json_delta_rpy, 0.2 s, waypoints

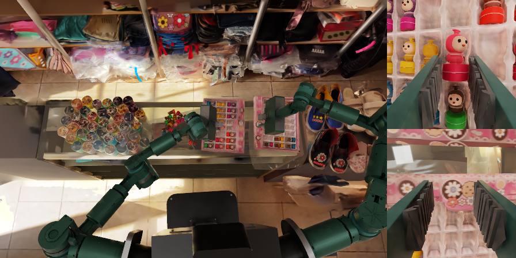R 463 -290 101, 15 20 -97, 98 -13 13, 34. L 471 -87 47, 14 -43 -89, -97 12 -21, 23. Camera 78 45 1272, 30 -1 -95, -6 -100 -1

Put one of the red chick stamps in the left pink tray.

{"right": {"position": {"x": 0.1, "y": -0.5, "z": -0.6}, "rotation": {"roll": 0.0, "pitch": 0.0, "yaw": -0.1}, "grip": 0.43}, "left": {"position": {"x": 0.4, "y": -1.6, "z": -2.2}, "rotation": {"roll": -0.1, "pitch": 0.0, "yaw": 0.0}, "grip": 0.22}}
